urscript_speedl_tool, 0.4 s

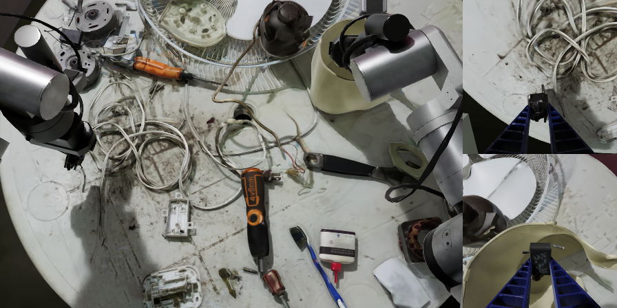R 237 842 479, 0 79 61, 100 1 -1, 26. L -292 874 279, 0 100 0, 97 0 -24, 26. Camera 979, 0 95 30, 100 0 0

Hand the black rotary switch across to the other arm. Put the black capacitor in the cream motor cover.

speedl(in_tool([-0.018, -0.001, 0.023, 0.00, 0.02, -0.01]), a=5) # right
rq_move(152) # right
speedl(in_tool([0.000, 0.000, 0.000, 0.00, 0.00, 0.00]), a=5) # left
rq_move(255) # left
